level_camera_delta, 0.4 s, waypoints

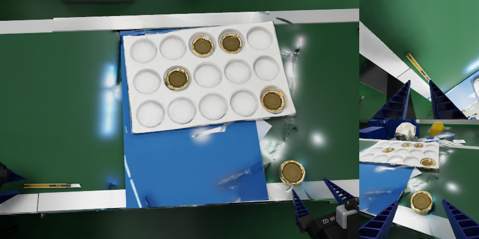R 319 786 80, -30 39 87, 95 0 32, 83. L -386 803 86, 28 94 20, 47 -31 83, 36. Camera 879, 1 95 30, 100 -1 0

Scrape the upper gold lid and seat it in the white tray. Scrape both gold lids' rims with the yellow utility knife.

R500530507499499500498 L518515503484473510494
